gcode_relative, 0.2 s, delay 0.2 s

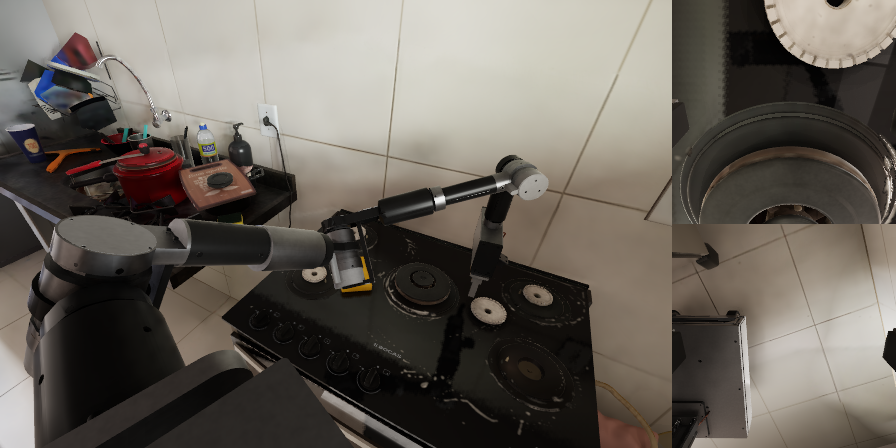R 463 -415 104, 4 1 -100, 1 -100 -1, 82. L 734 291 75, -1 0 -100, -88 -48 1, 82. Base. Head 51 34. Camera 112 57 623, 52 64 -56, 78 -63 1

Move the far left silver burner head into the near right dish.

T2 G91 G1 X3.0 Y-20.6 Z-8.8 A-0.1 B-0.2 C-0.2 S82.0
M100 (base) 0.0 0.0 -0.2
